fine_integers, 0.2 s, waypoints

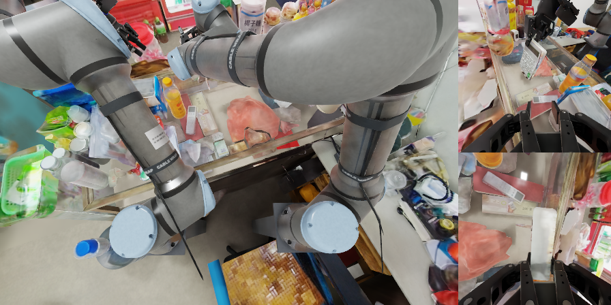R 676 73 162, 38 4 -92, 82 45 35, 35. L 689 359 190, -20 -71 -67, -98 13 15, 42. Camera 8 11 737, 37 -1 -93, -2 -100 1
67637,7278,16235,14600,23986,3325,3461,68942,35914,18982,16178,-17367,5445,4213

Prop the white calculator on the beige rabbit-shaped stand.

67625,7311,16176,14654,23967,3255,7435,68949,35951,18920,16252,-17278,5526,4225
